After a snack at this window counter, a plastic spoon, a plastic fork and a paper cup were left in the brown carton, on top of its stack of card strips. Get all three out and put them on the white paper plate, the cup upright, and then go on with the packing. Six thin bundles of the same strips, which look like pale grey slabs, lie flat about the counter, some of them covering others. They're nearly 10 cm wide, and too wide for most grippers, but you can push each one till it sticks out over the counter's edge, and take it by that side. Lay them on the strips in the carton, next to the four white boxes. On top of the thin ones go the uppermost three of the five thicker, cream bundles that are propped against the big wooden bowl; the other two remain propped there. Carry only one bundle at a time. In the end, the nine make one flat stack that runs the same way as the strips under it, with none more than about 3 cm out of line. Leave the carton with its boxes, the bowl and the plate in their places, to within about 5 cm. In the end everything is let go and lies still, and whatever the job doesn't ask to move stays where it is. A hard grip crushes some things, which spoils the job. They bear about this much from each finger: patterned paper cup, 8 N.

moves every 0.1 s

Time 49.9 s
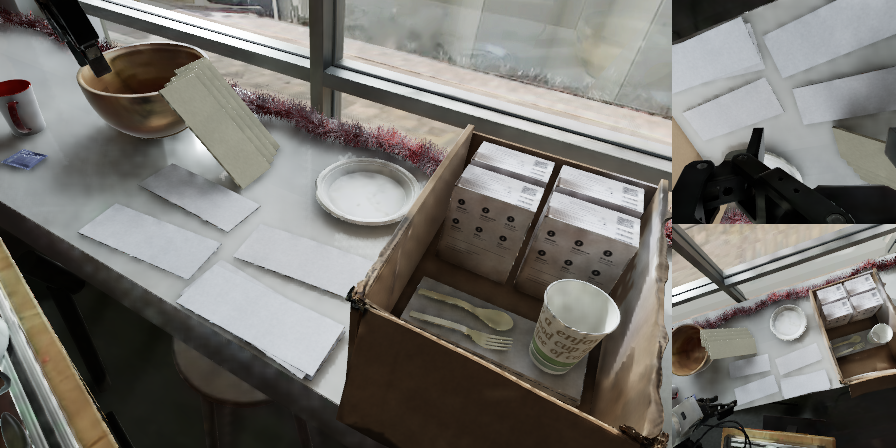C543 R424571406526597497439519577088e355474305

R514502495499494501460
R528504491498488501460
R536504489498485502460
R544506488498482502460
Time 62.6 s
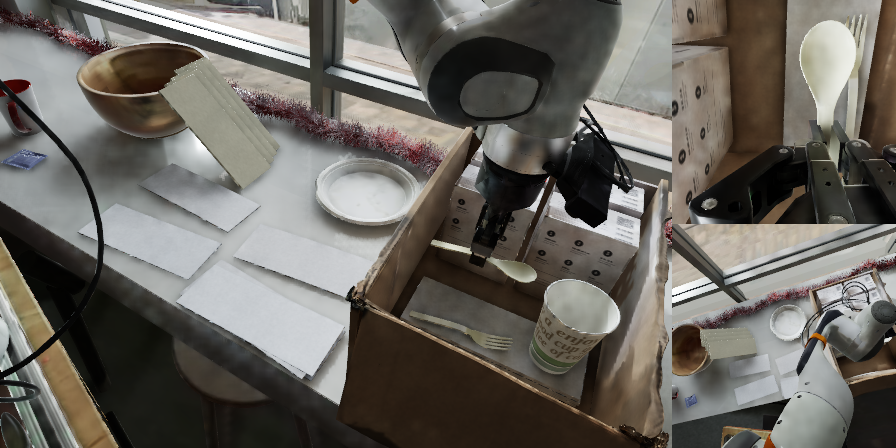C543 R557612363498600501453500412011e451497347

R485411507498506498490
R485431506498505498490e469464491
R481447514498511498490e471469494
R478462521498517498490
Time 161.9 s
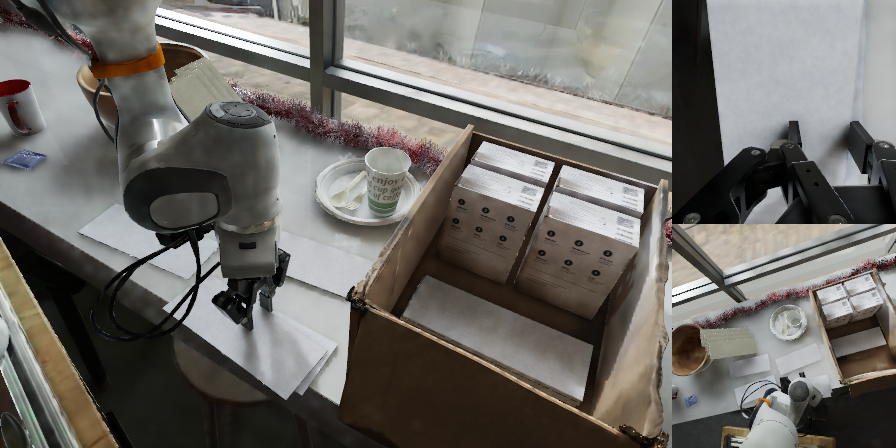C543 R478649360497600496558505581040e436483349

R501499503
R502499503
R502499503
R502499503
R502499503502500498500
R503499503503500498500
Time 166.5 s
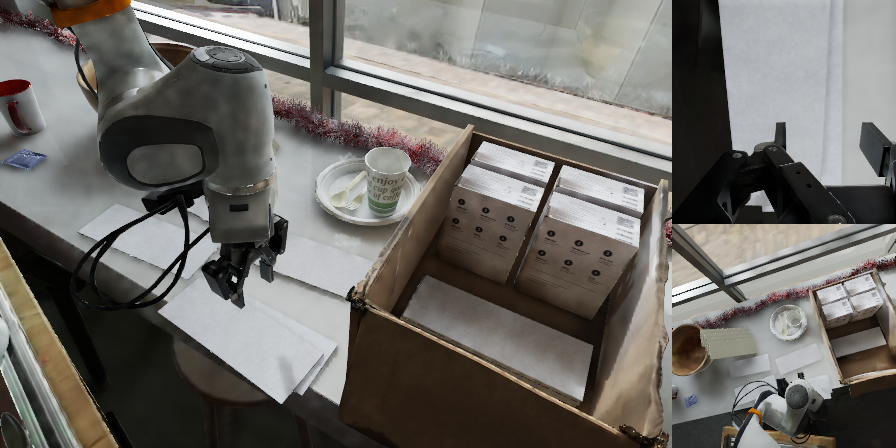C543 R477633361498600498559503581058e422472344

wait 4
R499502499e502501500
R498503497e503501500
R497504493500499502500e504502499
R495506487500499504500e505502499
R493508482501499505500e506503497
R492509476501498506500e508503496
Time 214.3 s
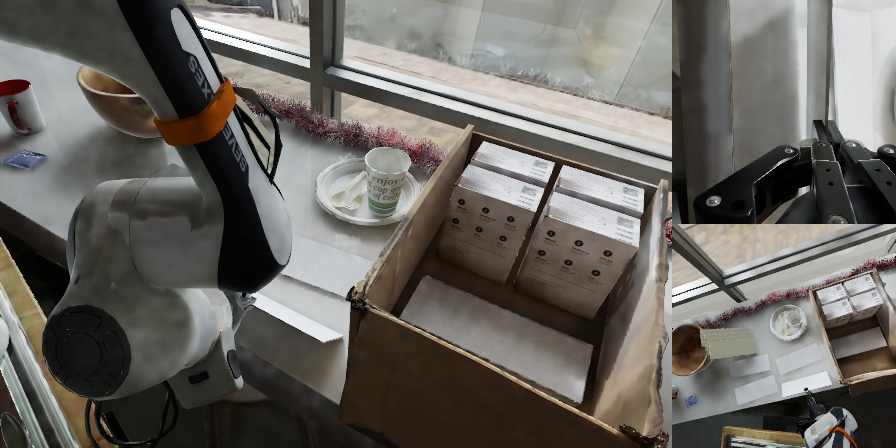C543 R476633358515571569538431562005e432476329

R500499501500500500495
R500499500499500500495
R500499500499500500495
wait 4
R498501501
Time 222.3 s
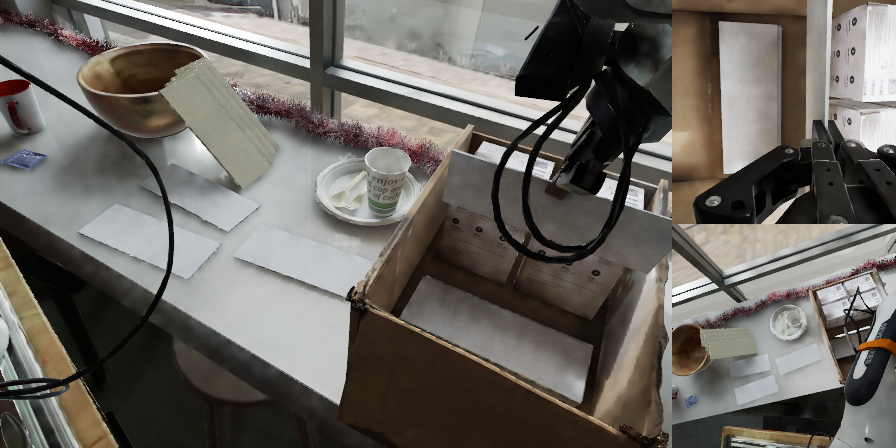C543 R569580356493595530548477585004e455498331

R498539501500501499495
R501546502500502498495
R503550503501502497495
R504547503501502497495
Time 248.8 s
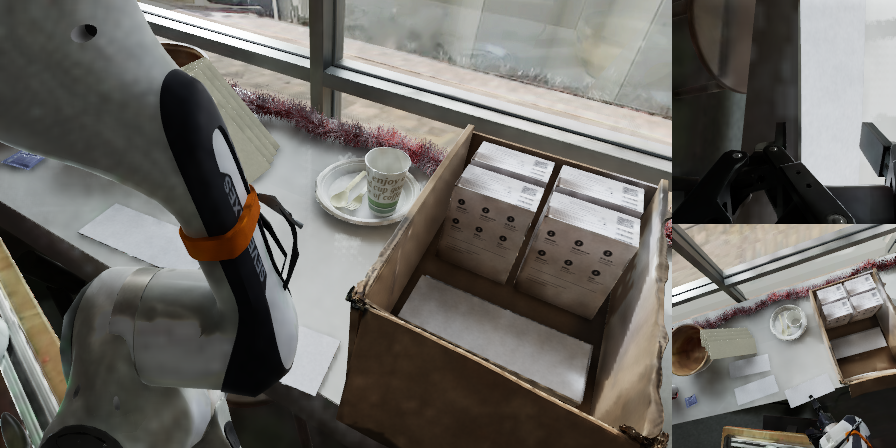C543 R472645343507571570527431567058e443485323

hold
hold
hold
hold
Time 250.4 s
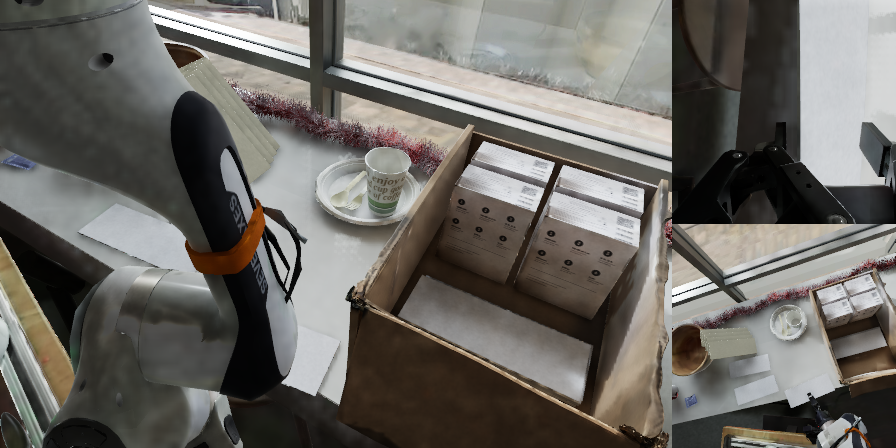C543 R472648347510570571527429566058e446488323

R508519509
R507514505
R506510502
R506505501
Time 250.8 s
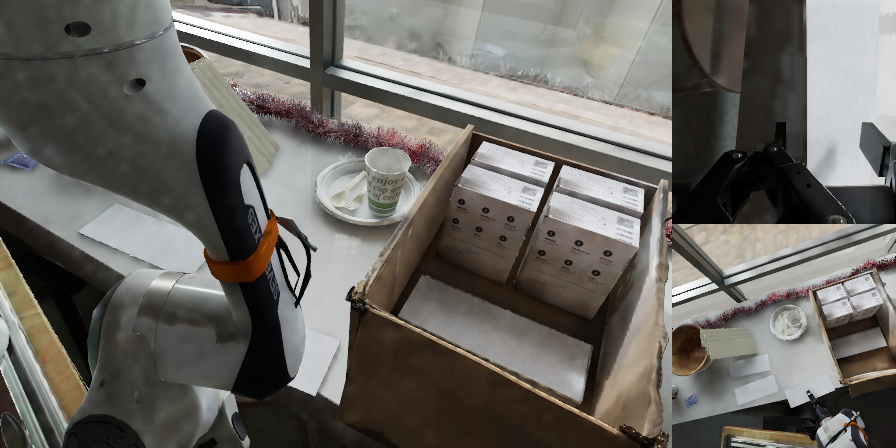C543 R473651349510570571527430566058e449491323

R506501503
R506498505
R505496506
R504491506
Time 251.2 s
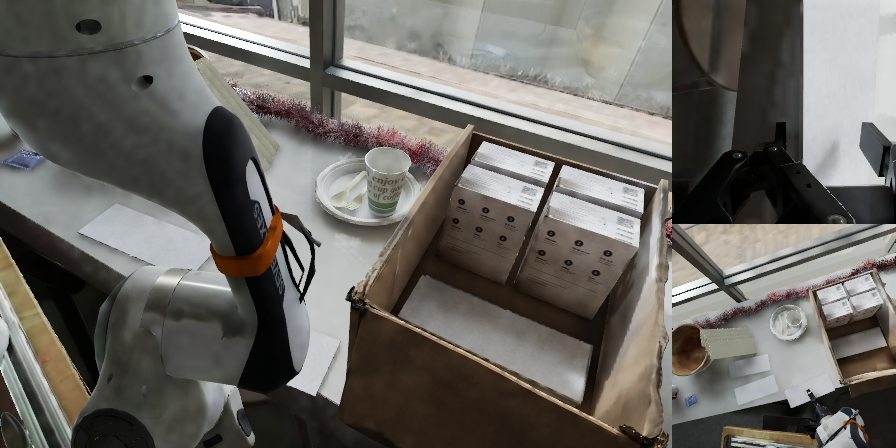C543 R474651350510570571526430566058e449491324

R504487505
R504481504
R504476503
R502471505
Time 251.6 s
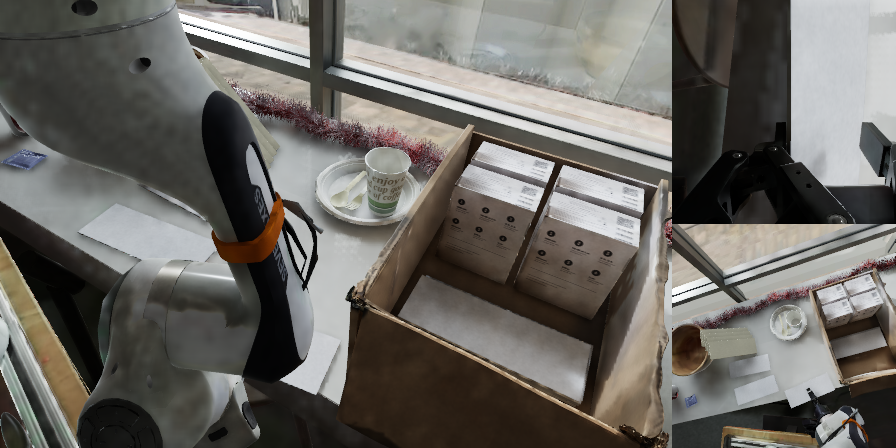C543 R476649351510570571525430566058e447489325

R500467506
R500465509
R499464511
R499464513
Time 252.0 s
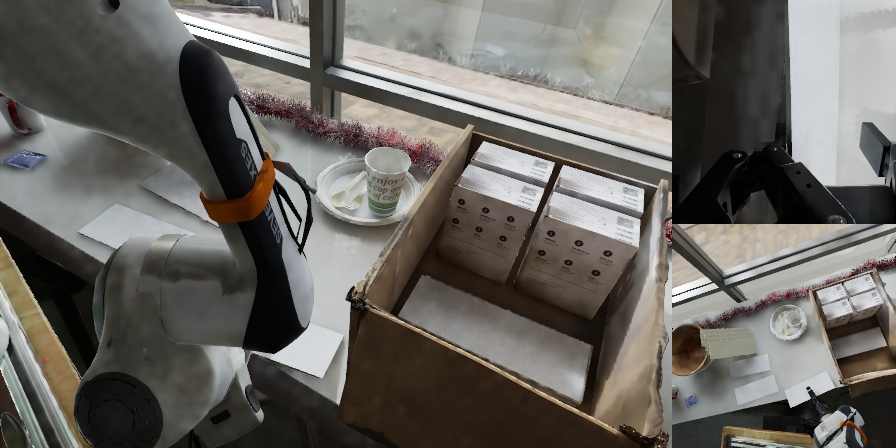C543 R478643353511570570526430566058e442484326

R499465514
R498473511
R496480507
R494486503
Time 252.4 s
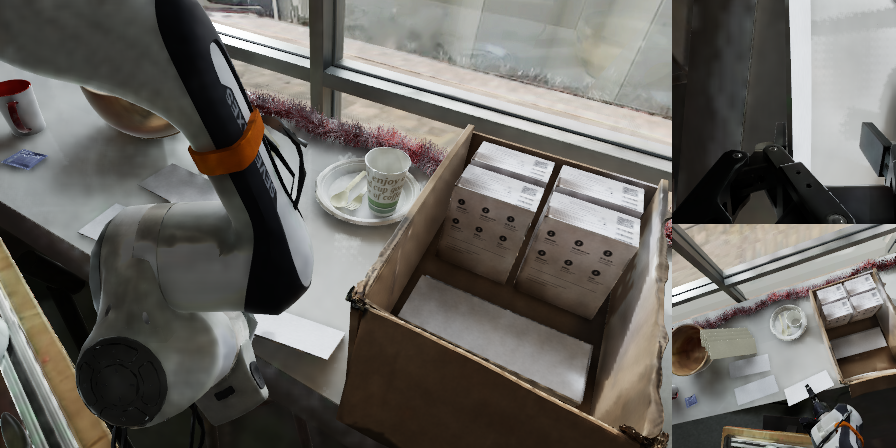C543 R479637356511570570525430566058e437480328

R494490501
R494492501
R494492501
R496492501
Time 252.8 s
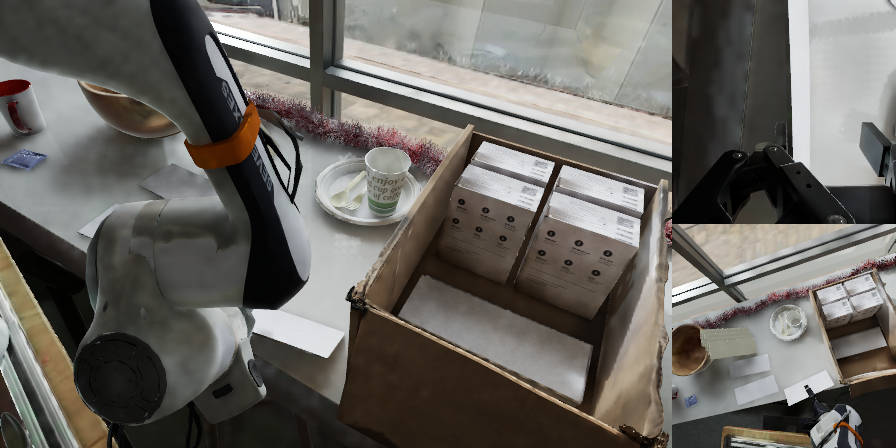C543 R478636356510570570526430566058e436479328

R497493501
R499495501
R499498500
hold
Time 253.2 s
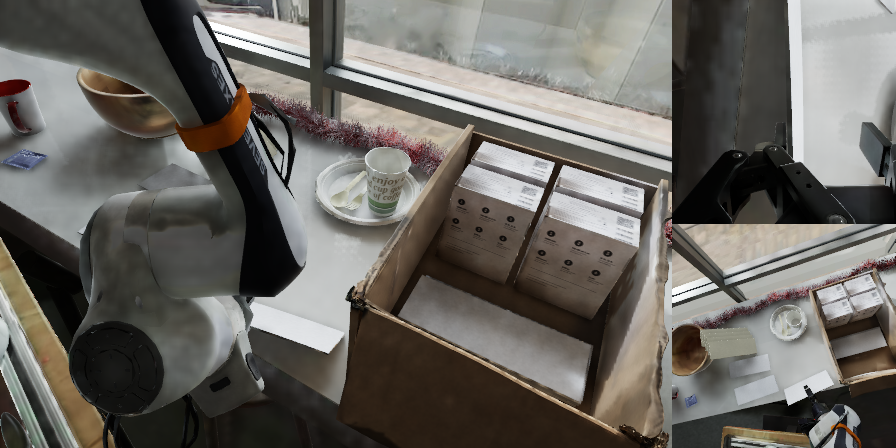C543 R477634356510571570526430567058e434478328

R500502499
R500502499
R501502499
R501502499
R501502499
R501502500
R501502500
R501502500
R501502501500500500460
R501501501500500500460
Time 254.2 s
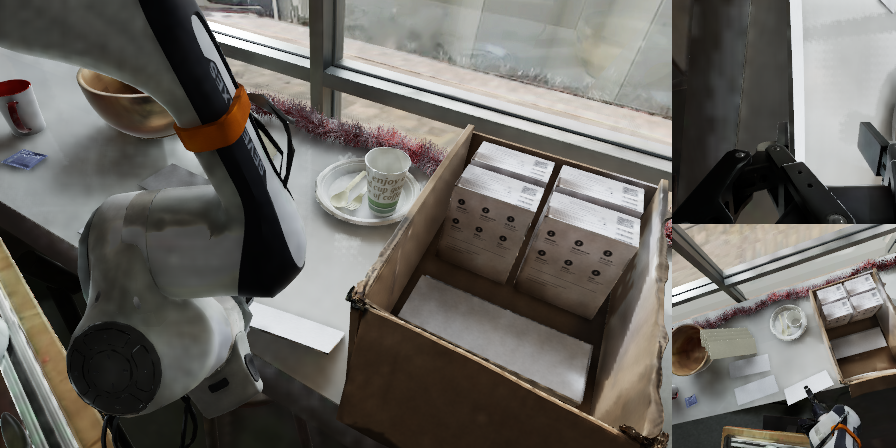C543 R477634356510571570527430567050e434478328

R501500501500500500460
R501500501500500500460
R501500501500500500463
R502499501500500500472
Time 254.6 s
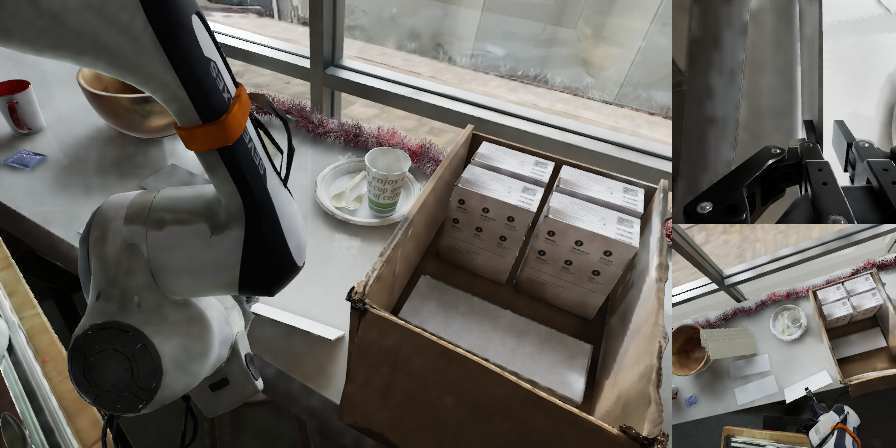C543 R477634356509571570526430567014e434478328

R502499501500500500481
R502499501500500500490
hold
hold
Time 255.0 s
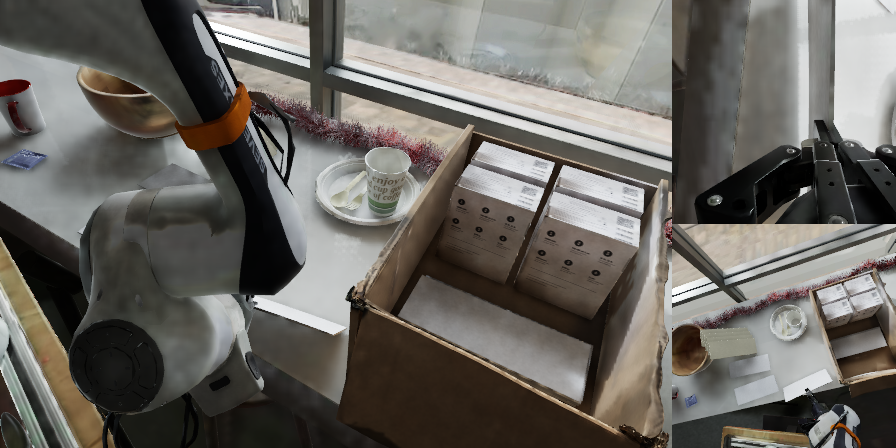C543 R477634356509571570526430567003e434477329

hold
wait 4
R499476503
R498453506499501501497
R503432515495502501497
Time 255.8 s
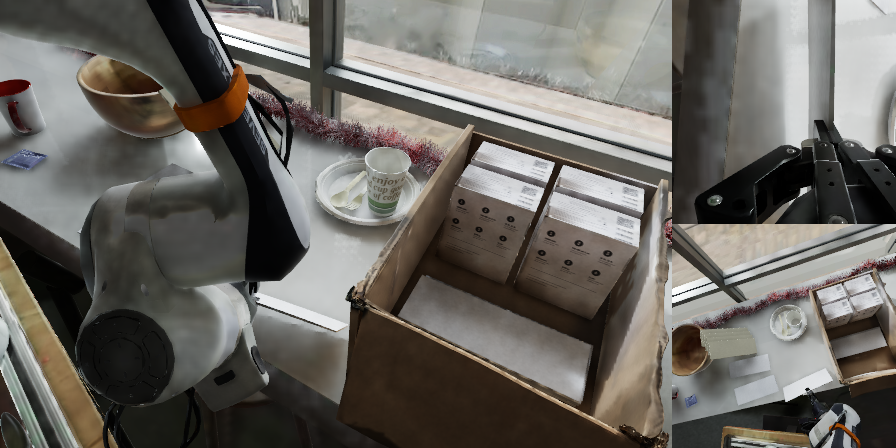C543 R478630357508571570528431567003e429475329

R505418523492503502497
R505413530489504502497
R499435523492503501497
R497438522492504501497
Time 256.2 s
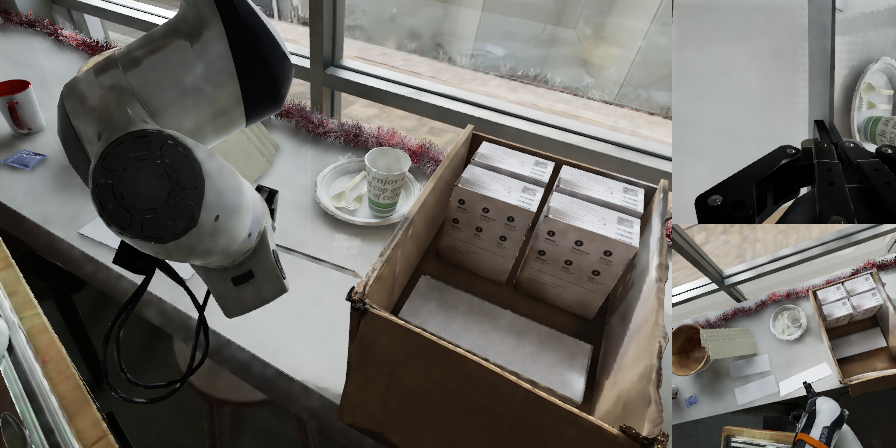C543 R483608365507577563531439572003e407466331

R497440519491504502497
R501436521489505504497
R510431524488505503497
R519428524488505503497
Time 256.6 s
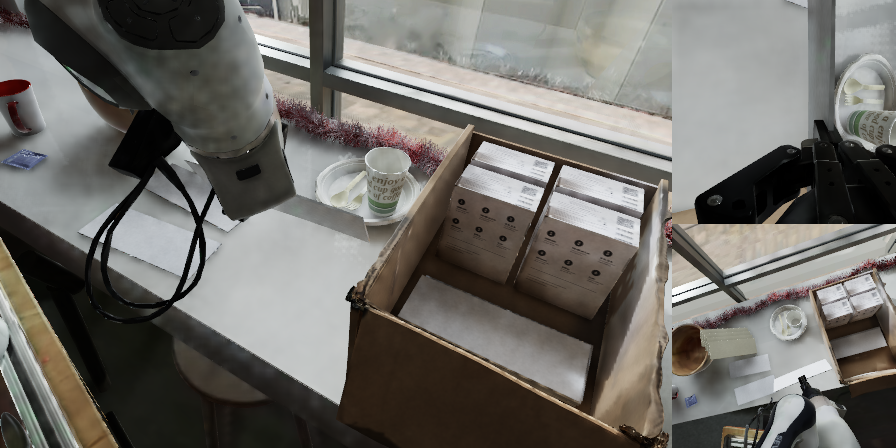C543 R486590372506585553536449578003e390463331

R528443516490505503497
R533459508493504504497
R537474500495503506497
R528488496497501506497
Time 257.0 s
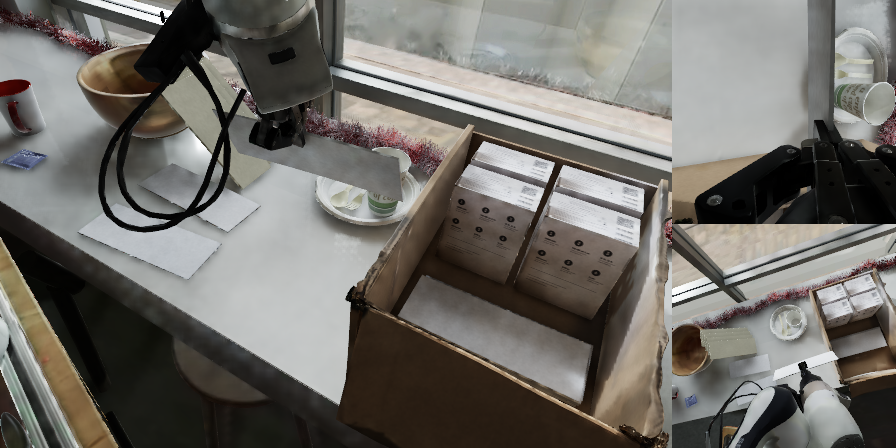C543 R496575375508589544540457581003e386463332

R532498494498500506497
R536505492498500506497
R543507491498499506497
R535507493499499506497
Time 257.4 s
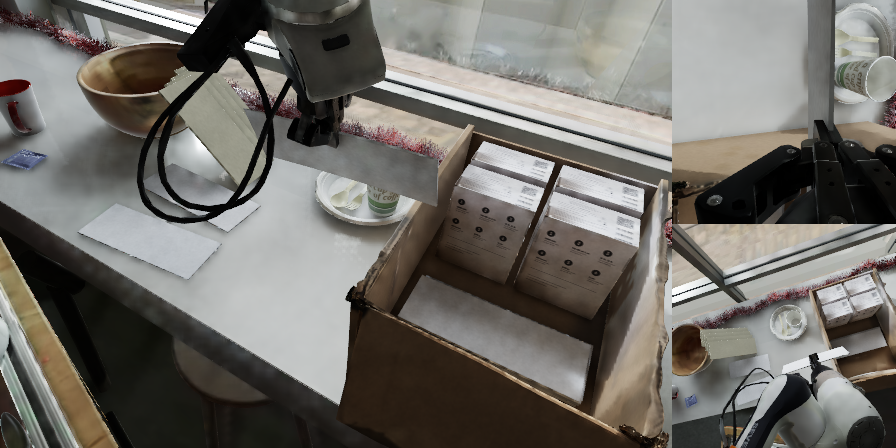C543 R507574372508591540542460581003e395464333

R537508493499499506497
R539508492499499506497
R544507491499499506497
R535506492500499506497
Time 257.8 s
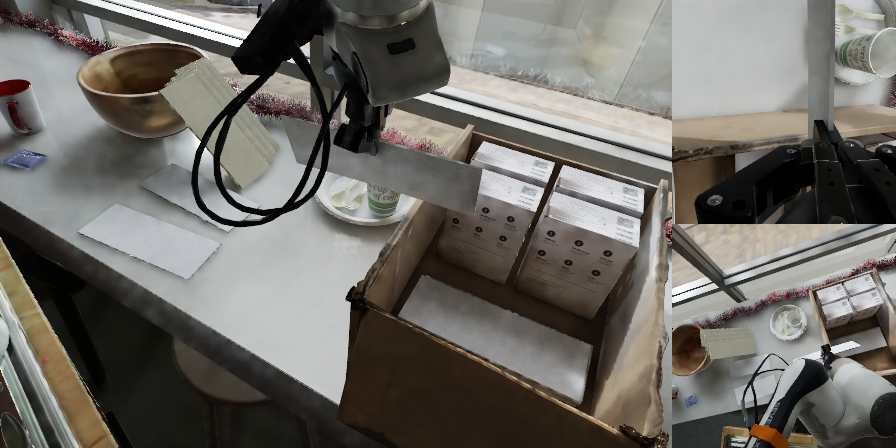C543 R519575370507592538544463582003e406465333

R537507491500499506497
R539508490499499506497
R544508488499499506497
R535507491499499505497
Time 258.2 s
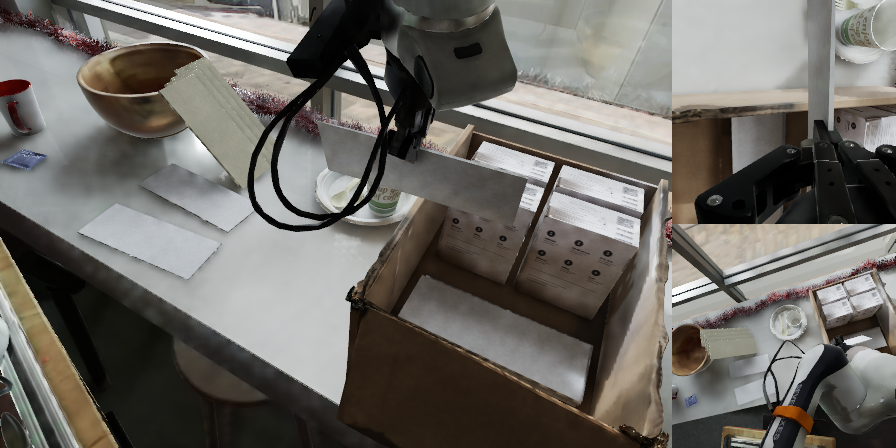C543 R530576367506593535545466583003e416469333

R537508490500499505497
R539508489499499506497
R543508488499499506497
R536508490499499506497
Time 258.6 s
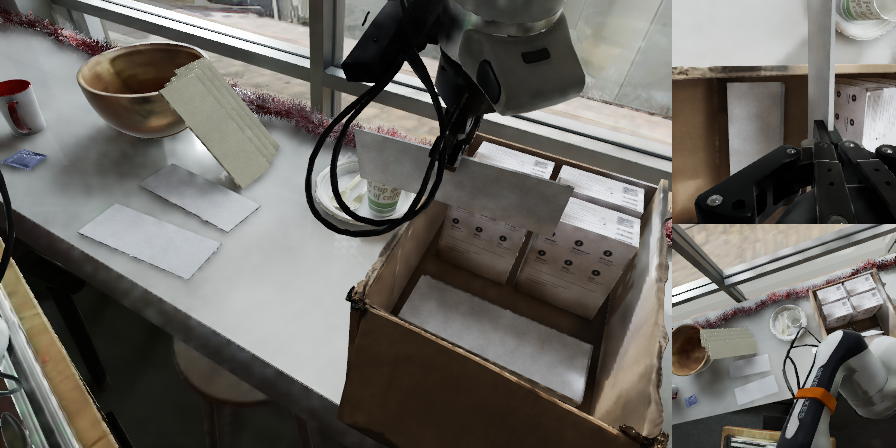C543 R541576364505594533546468583003e426473332

R538509489499499505497
R540509489499499506497
R542509488499499506497
R536509490499499505497
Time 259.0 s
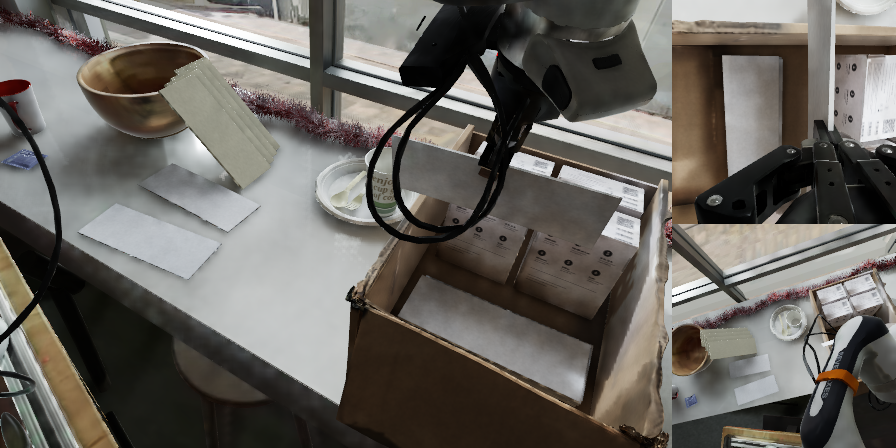C543 R553577361504595531547471583003e435479332

R533509491499499505497
R528509492499499505497
R525508493499499505497
R521508494500499505497
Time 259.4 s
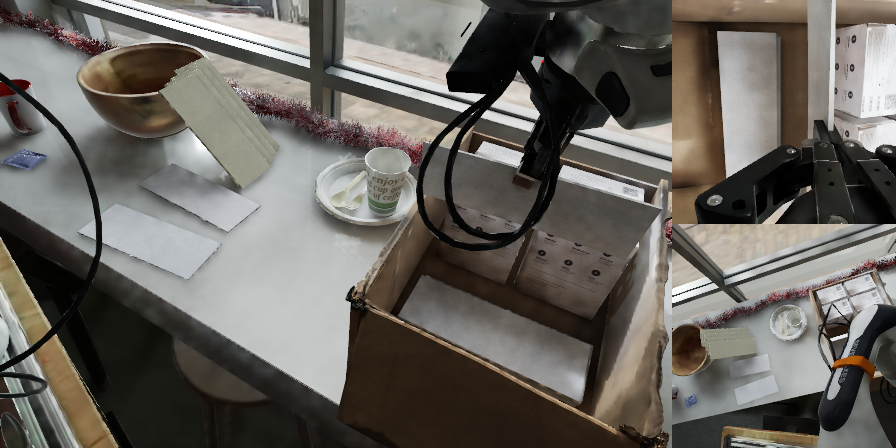C543 R562578358503596529548473583003e443485332

R518508495500499505497
R514508496500498504497
R511507496500498504497
R509507497500498504497
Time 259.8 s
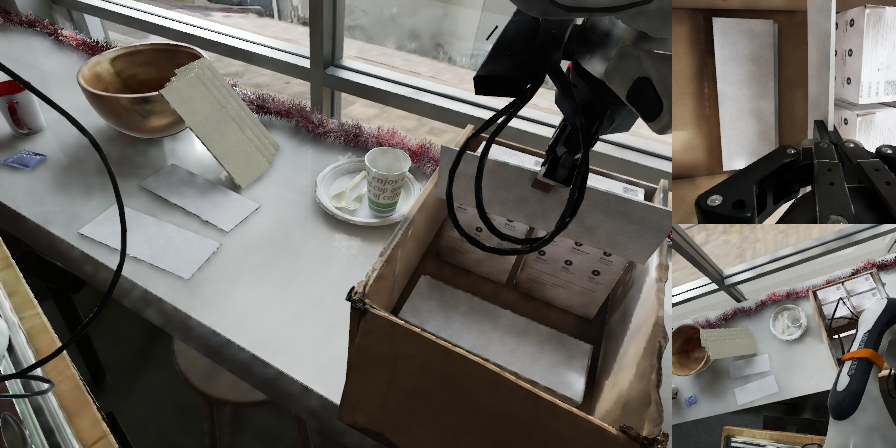C543 R566578357503596529549474583003e447489332

R508507497500499504497
R508507497499499504497
R505507497499498504497
R502507498500498504497
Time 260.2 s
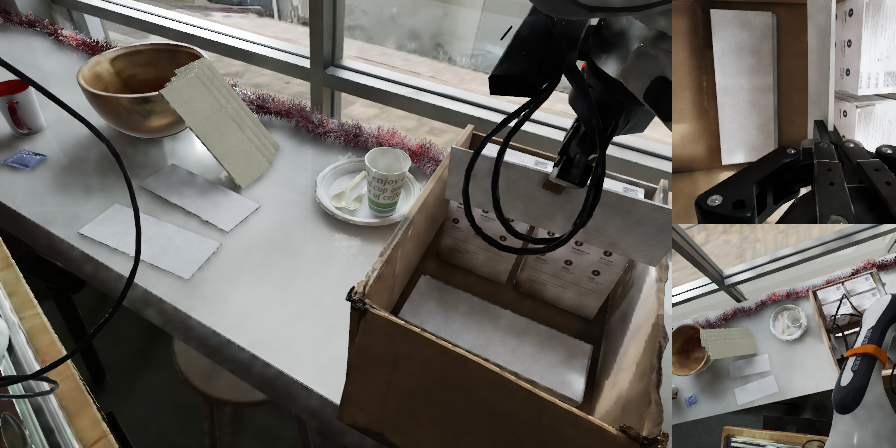C543 R569578357503596528549474583003e449491332

R499507498500498504497
R498507498500498504497
R497507498500498504497
R496506498500498504497
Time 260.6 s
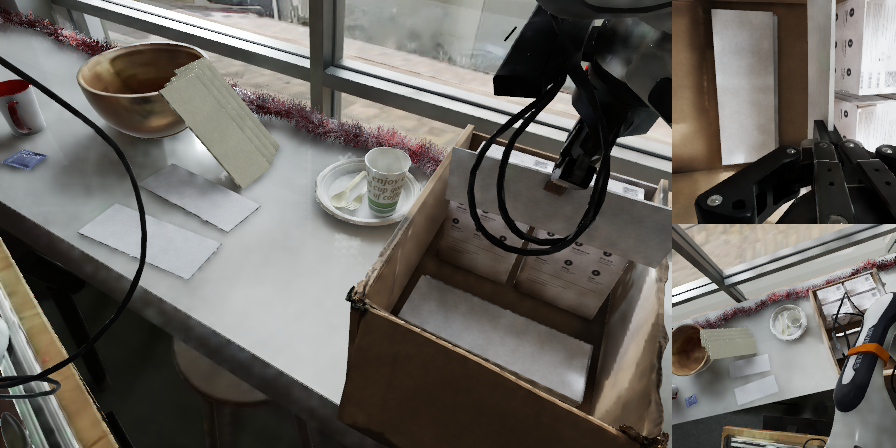C543 R569579357501596528549475584003e450493332

R498506499501499503497
R499504499
hold
hold
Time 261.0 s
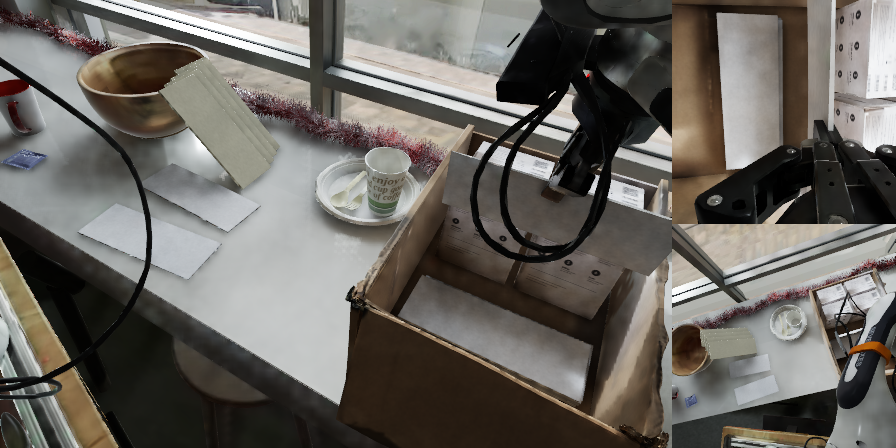C543 R569580356499596528549476584003e451494332

R500498501
R499498501
R499499501
hold
